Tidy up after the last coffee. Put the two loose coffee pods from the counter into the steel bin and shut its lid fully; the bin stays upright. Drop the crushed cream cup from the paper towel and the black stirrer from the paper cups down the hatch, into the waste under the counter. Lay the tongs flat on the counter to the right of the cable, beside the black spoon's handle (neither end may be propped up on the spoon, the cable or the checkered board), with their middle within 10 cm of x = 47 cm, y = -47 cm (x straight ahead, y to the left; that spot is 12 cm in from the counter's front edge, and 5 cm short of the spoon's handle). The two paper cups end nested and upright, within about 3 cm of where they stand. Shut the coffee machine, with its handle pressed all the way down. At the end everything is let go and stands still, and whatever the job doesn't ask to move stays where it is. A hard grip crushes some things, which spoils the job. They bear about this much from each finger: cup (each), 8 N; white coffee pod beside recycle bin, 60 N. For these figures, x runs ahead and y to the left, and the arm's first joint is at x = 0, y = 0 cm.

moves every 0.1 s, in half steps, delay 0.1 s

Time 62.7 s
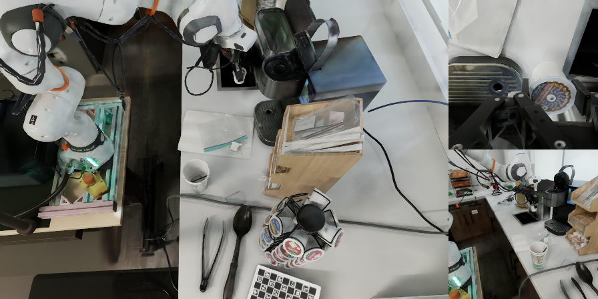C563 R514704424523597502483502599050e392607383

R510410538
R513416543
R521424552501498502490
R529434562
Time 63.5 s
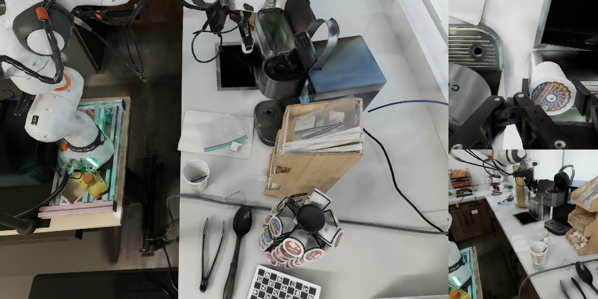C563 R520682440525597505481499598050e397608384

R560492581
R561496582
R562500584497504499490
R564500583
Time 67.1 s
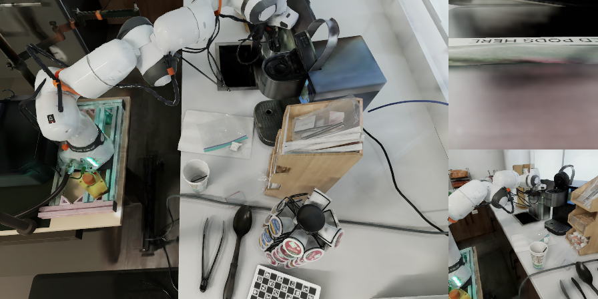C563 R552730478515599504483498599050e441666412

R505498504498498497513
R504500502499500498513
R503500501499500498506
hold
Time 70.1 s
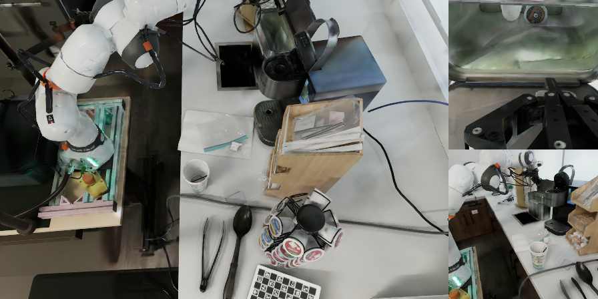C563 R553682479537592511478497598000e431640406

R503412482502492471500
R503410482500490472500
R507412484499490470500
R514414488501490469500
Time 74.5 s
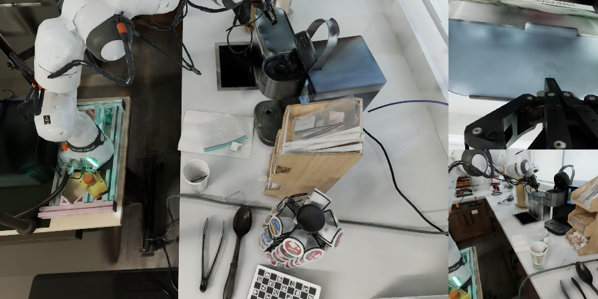C563 R547691475548586516469500595000e420624396

R473518493
R475520493
R476518495
R478514494
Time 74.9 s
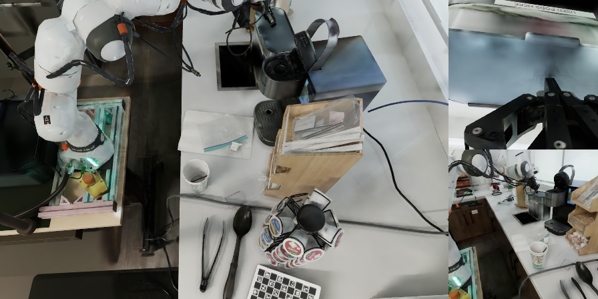C563 R547693475548586516469499595000e420624396

R478510494
R478510494
R478510494
R478510494
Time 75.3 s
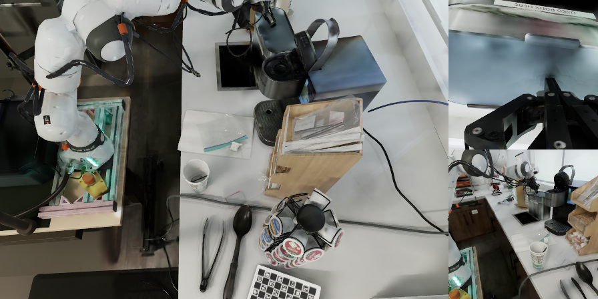C563 R547694475548586517468499595000e420624396

R477510492
R478510494
R483510494
R487510494
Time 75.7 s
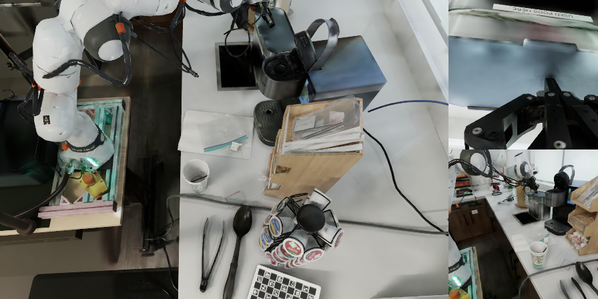C563 R545694475548586517469498595000e419623395

R493510495
R495510496
R498510497
R498510497
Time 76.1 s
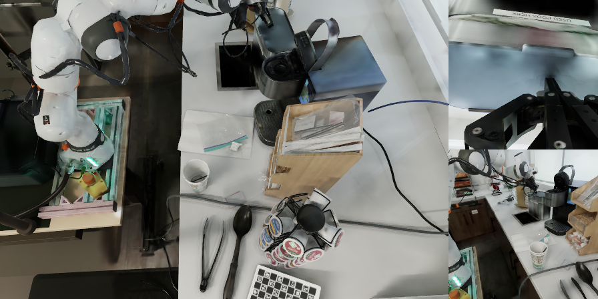C563 R544694474548586517469499595000e418622395

R499510498
R499510498
R501484497
R501456497
R500430493
R505402488497502499500
R510384481501502497500
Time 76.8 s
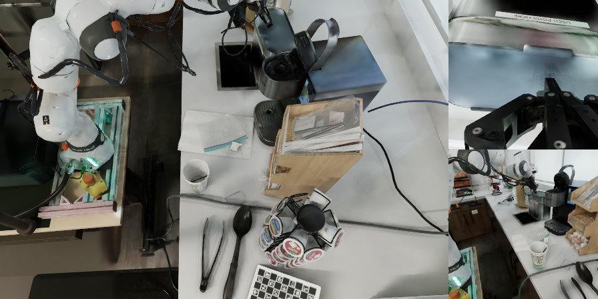C563 R543691474548587516470499595000e417621394

R514380473501502495500
R516388463501502495500
R517396453501500495500
R518402451503500494500
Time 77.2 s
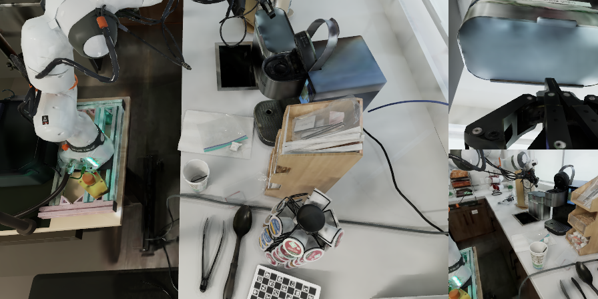C563 R544678469551585514473500596000e413618392

R517402446503500494500
R515404445503498494500
R510404446502498492500
R508406447502498492500
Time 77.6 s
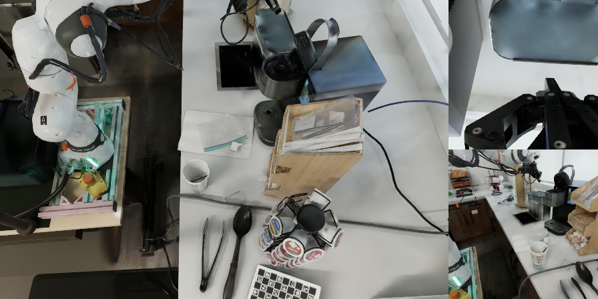C563 R546666460554583514475500597000e409615389

R507406445502500492500
R505408444502500492500
R505408441502500492500
R505408441502500492500
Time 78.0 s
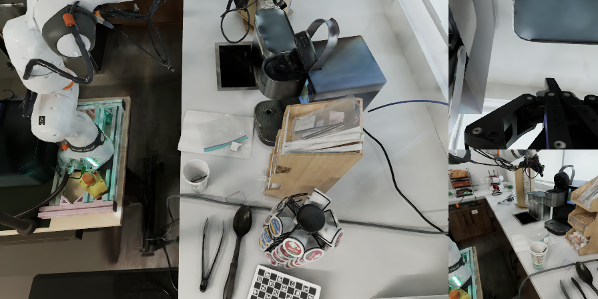C563 R548655452558580514478500597000e405612387

R506408439500500493500
R511408438500498493500
R515408438502498492500
R524412438502498492500
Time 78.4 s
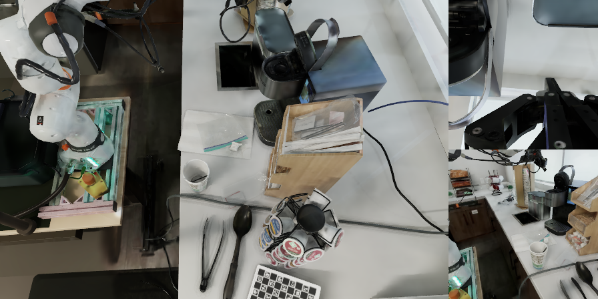C563 R549645442562578513480500598000e402610385

R533414437502498492500
R547420438503498494500
R557426439503496494500
R568436442501496495500
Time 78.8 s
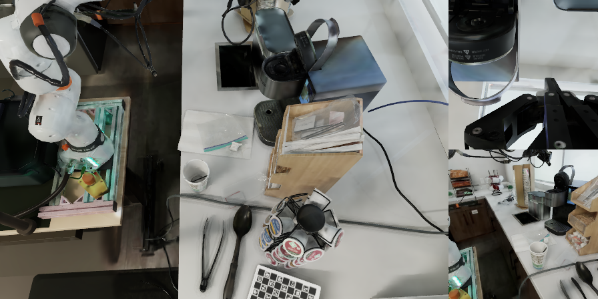C563 R552637432565575511483500598000e401610383

R580446447501494495500
R592460451502492496500
R600466456504492495500
R605472458504492495500
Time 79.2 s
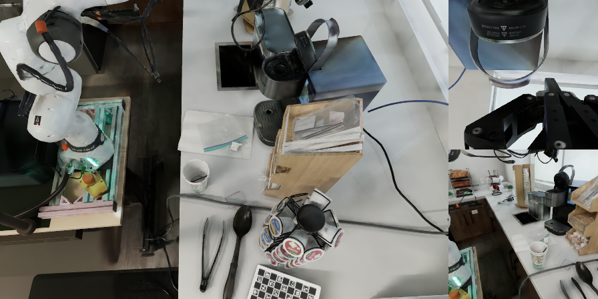C563 R559633422567574510484501599000e405612382

R606476460504492495500
R606492471504492495500
R605506481502492496500
R595522496502492496500
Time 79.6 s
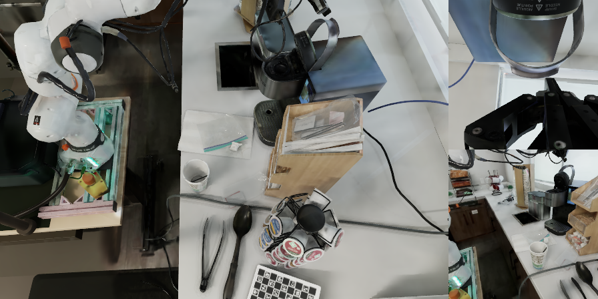C563 R571634415567573511484500599000e415617380

R587532507502492496500
R575532514500492496500
R567524519500494496500
R500500500500500500500
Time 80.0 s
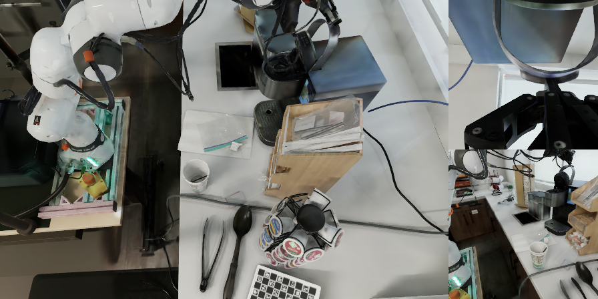C563 R579639414567573513483498599000e423623380

R500500500
hold
hold
hold
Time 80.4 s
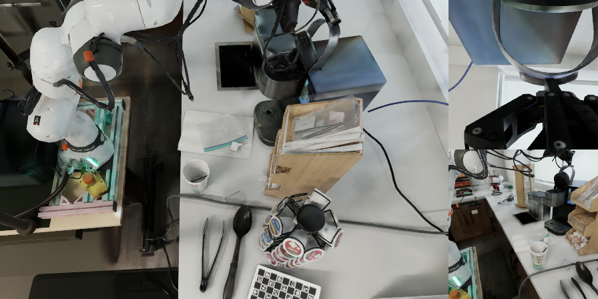C563 R578639414567574513483498599000e423623380

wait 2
R496480500499498498500
R488462500498494497500
R497450502499494494500
R504442502497492495500
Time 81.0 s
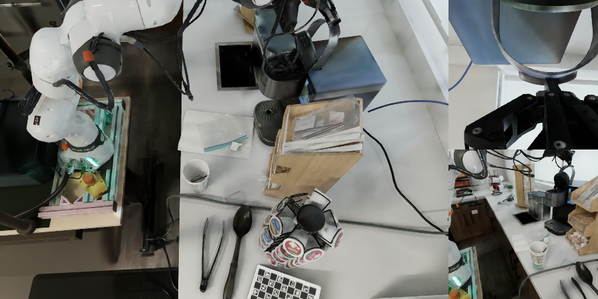C563 R578638414567573513483498599000e423623380

R527450507497494495500
R549460509498494497500
R563486512498494497500
R569510516498494497500
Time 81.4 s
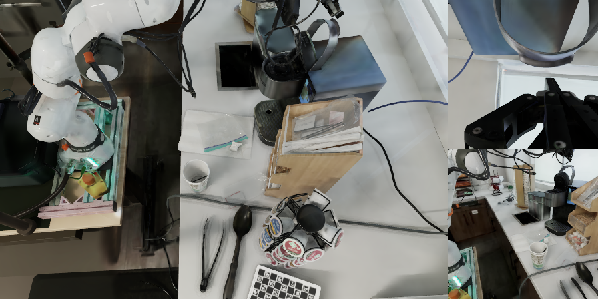C563 R579633414568572513482499598000e424625381

R561520513
R544522509
R531516505
R518508503
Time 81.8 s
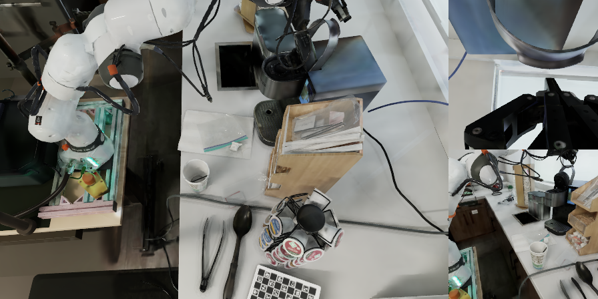C563 R585638416567573515481498598000e432633383

R515500503497498495500
R513496502497498495500
R508500502495498496500
R505504501495498496500
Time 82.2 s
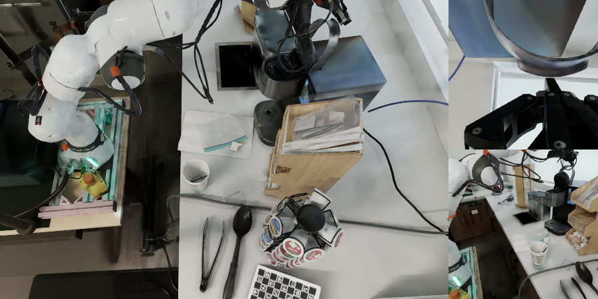C563 R586640416567573515481497598000e433634383

R503508498495498496500
R501504497495498496500
R498498492
R495490491
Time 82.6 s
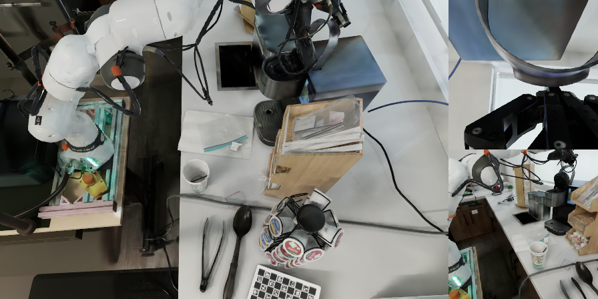C563 R587643417567572515480497598000e433633382

R495484491
R496484493
R496484493
R497488495
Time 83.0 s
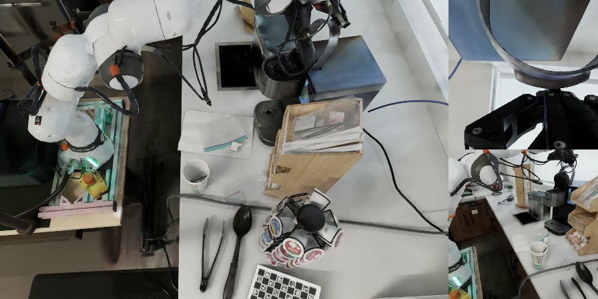C563 R587643417568572515480498598000e432633382

R499492494
R501496497
hold
hold
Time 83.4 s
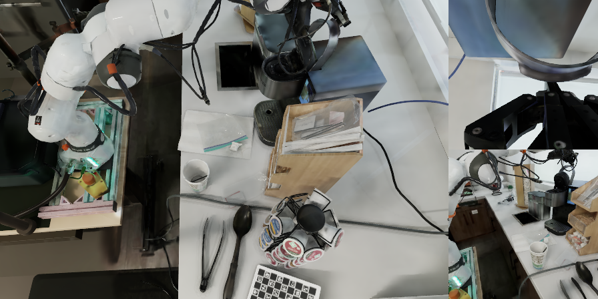C563 R587642416568572514480499598000e431632382

R502502503
R500502504
R502500503
hold
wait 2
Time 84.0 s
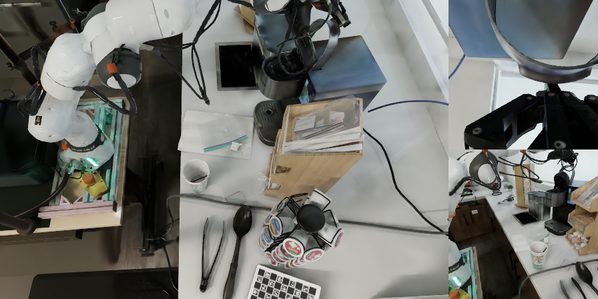C563 R586642416568572514480500598000e431631382

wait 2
R487498498
R472496495
R454496492
R439498487
R425498483
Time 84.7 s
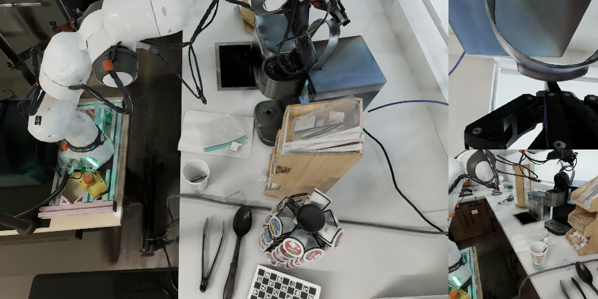C563 R585641416569571514479501598000e429629382

R417500484504502507500
R409504486503502512500
R402514487499502519500
R400524486500500523500
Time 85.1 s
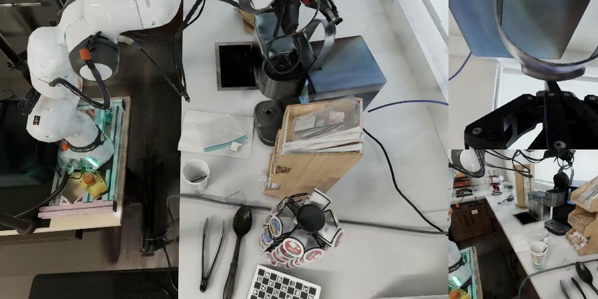C563 R578638413569571513480501598000e420621379

R395534487499500526500
R395544487498500529500
R395548487496498530500
R397550490498498529500
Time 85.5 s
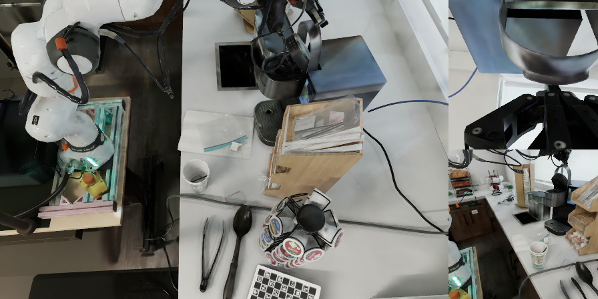C563 R567639411563576511481501598000e412615379

R400550491497496527500
R404554493497496527500
R409558495497496527500
R415562496496496530500
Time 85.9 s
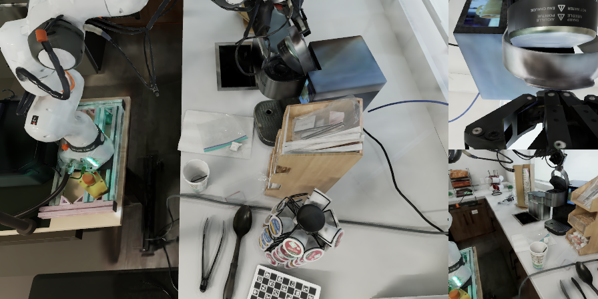C563 R557645408554583510482501598000e406612378

R420564498496496530500
R428564500496496530500
R437564502496498530500
R445560504498498529500
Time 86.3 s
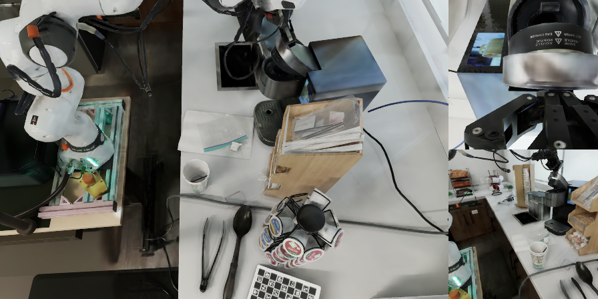C563 R548654406543590507481501598000e403610379

R452556505498498529500
R467538507500498521500
R478536510500498521500
R484534512499498519500
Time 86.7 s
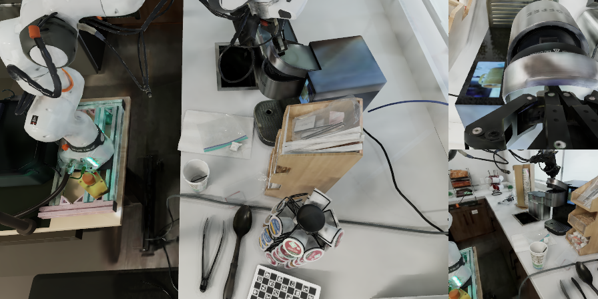C563 R542661405533594505481501598000e404611378

R489530513501498518500
R495526515501498513500
R499522514502498511500
R500520516502498511500
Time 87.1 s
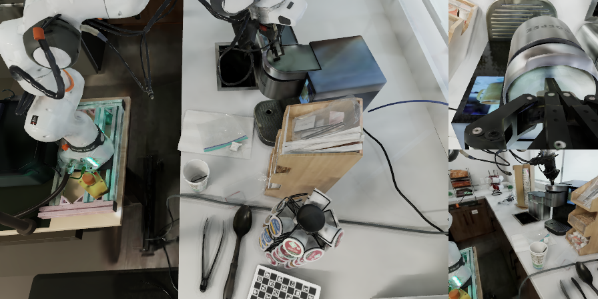C563 R540666405527596504481501598000e405611378

R502514515501498509500
R502514515501498509500
R503514517501498509500
R502520515501498509500
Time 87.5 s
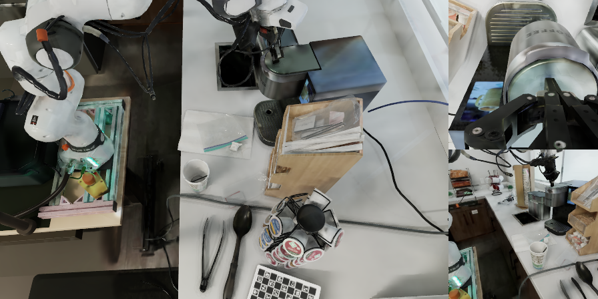C563 R539668405525597504481501598000e406612378

R502520515501498509500
R502520515501498509500
R502520515501498509500
R502520515500498507500
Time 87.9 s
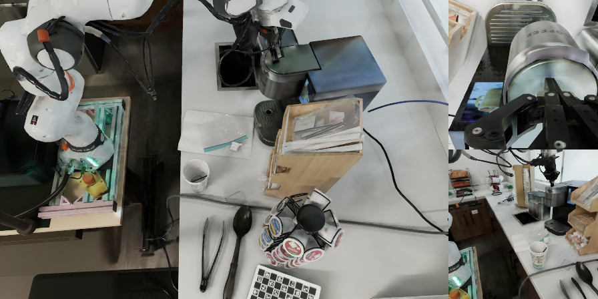C563 R539668405524597504481500598000e406612378

R502520515500498507500
R502520515500498507500
R502520515500498507500
R502520515501498506500
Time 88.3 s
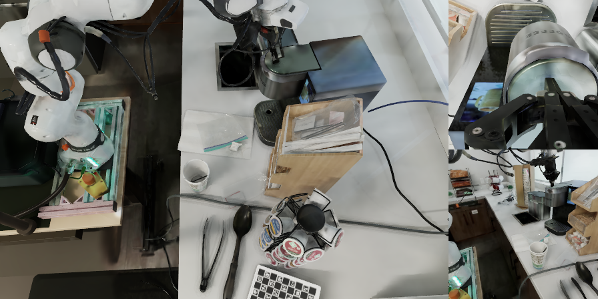C563 R539668405523597504481501598000e407612378

R502520515501498506500
R502520515501498506500
R502520515501498506500
R499496514501498506540
R497472515501498506540
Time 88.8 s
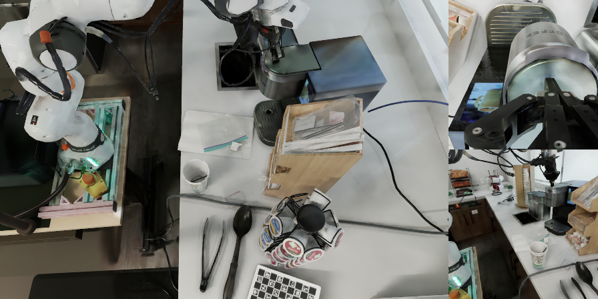C563 R539668405523597504481501598002e407612378

R489460509501500506538
R484448500502502503527
R467458487502508503518
R448472474503512505508
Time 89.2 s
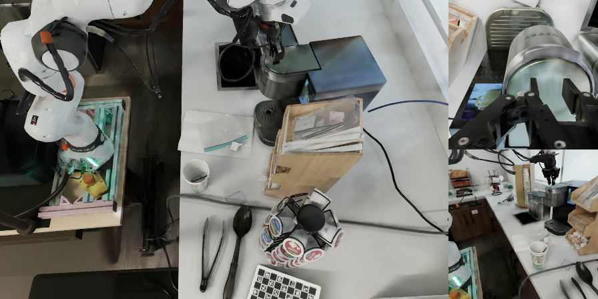C563 R537665405520598504481500598037e407612378

R430484462502516508500
R413494453503518510500
R404506449503520510500
R401516449505522509500
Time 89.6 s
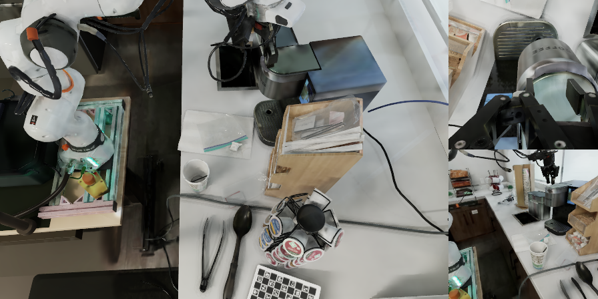C563 R531663399517598502486500599041e403610378

R406532450505522509500
R413544453504522507500
R428558456503522505500
R442566460505522504500
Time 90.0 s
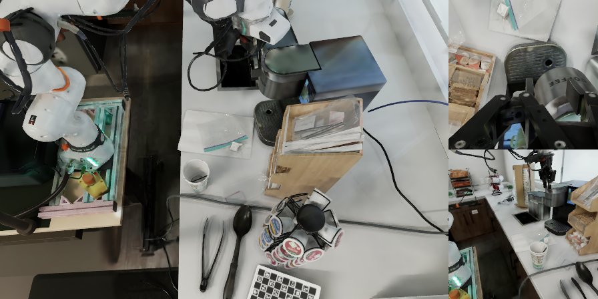C563 R521668391511599501495499600041e395607377

R455574466504520502500
R466578469504520502500
R472578472504518502500
R475578473505518501500
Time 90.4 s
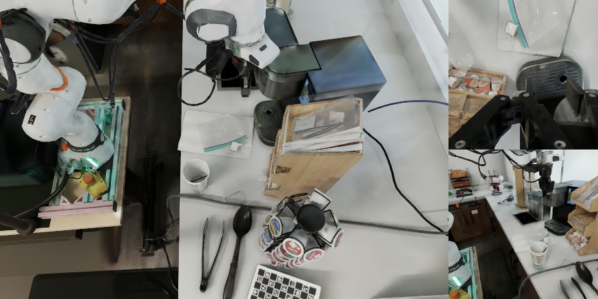C563 R515680384507600500504499600041e391606377

R480576473504518500500
R481576472504518500500
R482576473505518501500
R485578474504518502500
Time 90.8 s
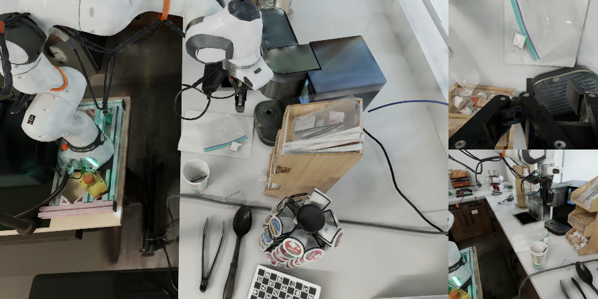C563 R512692379505600500511499599041e392606376

R490580475504518502500
R493582476504518502500
R496586477503516501500
R497586479503514501500
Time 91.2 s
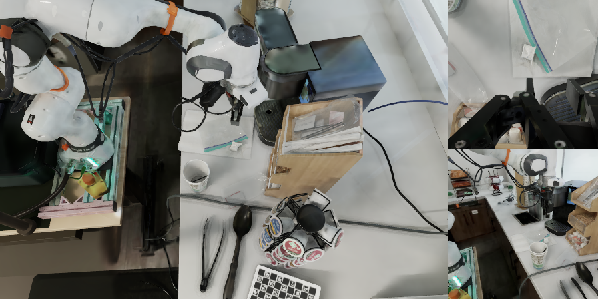C563 R510705374502600501518499598041e394607375

R498582485502512499500
R501574490502510499500
R503558494501508497500
R504546495501506497500
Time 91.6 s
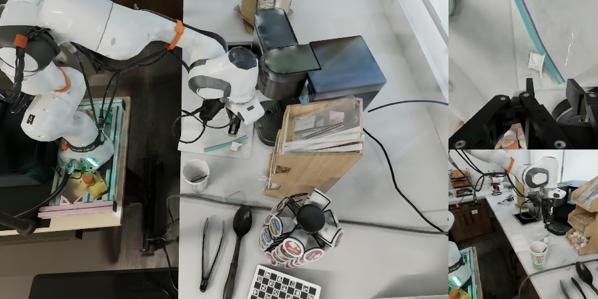C563 R509718372500600502522498598041e398608373

R505536497500506496500
R505528497500504496500
R503524498
R503516498
